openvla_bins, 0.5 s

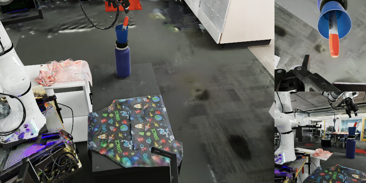R -83 -426 1301, 26 55 80, -70 -47 55, 87. Camera 952, -1 -75 -66

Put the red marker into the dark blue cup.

done
